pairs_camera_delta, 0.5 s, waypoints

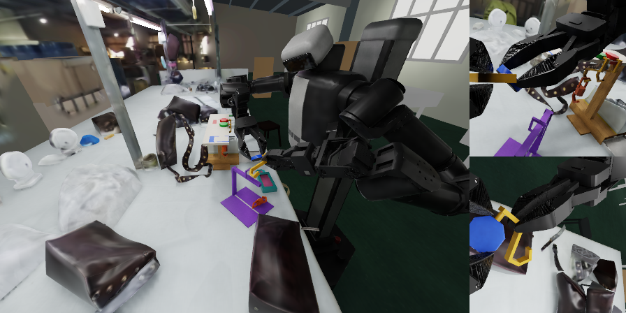R 77 -3 626, 26 84 -49, -97 22 -14, 43. L 102 13 586, -67 4 74, 54 71 45, 11. Camera 662, -1 -86 -52

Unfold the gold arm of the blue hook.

R: position x=+0 y=+0 z=+0 rotation rx=-0.1 ry=-0.1 rz=+0.0 grip=-43 | L: position x=+6 y=+6 z=+5 rotation rx=+13.4 ry=-5.1 rz=-7.5 grip=-2
